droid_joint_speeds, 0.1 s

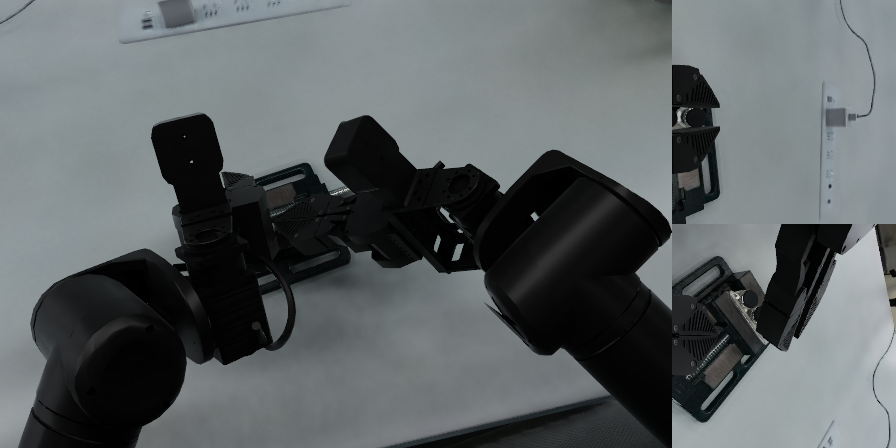R joints -24 -22 29 -103 -9 55 35, 542 -14 45, 42 62 -67, 83 -56 1, 0. L joints -28 12 -29 -101 66 53 67, 581 54 83, 72 4 -70, 6 -100 -1, 18. Camera 155 24 780, 46 -10 -88, -22 -98 0

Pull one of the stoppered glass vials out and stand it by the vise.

[0.02, 0.00, 0.00, -0.02, 0.00, 0.01, -0.01, 1.00, -0.16, 0.22, -0.24, 0.00, 0.45, -0.26, 0.21, 1.00]
